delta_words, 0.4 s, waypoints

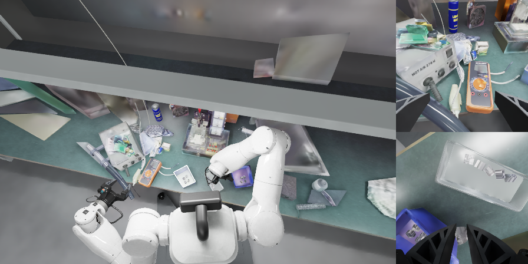R 124 1166 350, 13 99 7, -78 6 63, 13. L -439 1061 274, 24 58 78, 96 -1 -29, 90. Camera 1273, -2 87 49, 100 2 0

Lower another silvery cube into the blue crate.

R right 90 down 19 away 10 tipnear 3 cw 9 tipleft 8 close 13
